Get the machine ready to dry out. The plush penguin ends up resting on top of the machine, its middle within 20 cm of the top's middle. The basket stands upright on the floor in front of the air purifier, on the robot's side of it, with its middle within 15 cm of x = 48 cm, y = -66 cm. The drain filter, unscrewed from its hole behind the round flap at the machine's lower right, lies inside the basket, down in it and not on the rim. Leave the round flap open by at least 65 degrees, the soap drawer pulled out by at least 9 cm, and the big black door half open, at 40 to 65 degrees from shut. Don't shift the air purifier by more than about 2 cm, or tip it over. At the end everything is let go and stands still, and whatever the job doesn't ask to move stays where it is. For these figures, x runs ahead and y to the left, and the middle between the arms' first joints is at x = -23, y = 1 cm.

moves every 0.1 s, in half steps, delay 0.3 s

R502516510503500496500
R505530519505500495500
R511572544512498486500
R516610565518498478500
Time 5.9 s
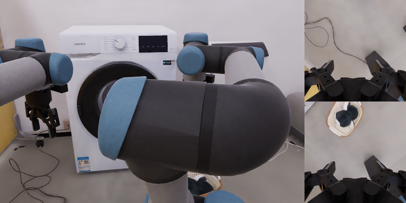C522 R535594448502600501585498447085 L410596429499600497584499445085

R521644586523498471500
R525668599527498468500
R526682605530498464500
R526688607532496464500
R525692609532496463494
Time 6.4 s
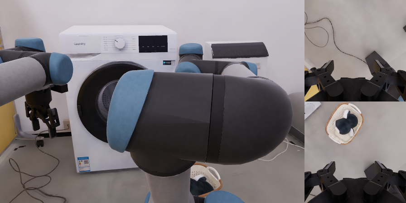C522 R537605456510599508585495448085 L410596429499600497584499445085

R526692607532496463494
R526692607532498463493
R526692605532498463490
R526692605532498463495
R526694605532498463500
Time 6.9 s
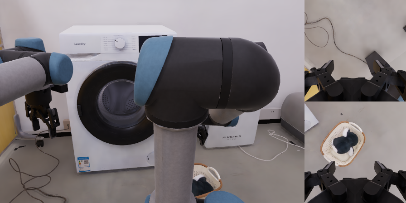C522 R541630472527594523584489448085 L410596429499600497584499445085

R523696601528498466500
R517698598525498471500
R508696590518498478500
R501696585510498485500
R498664566505498491500
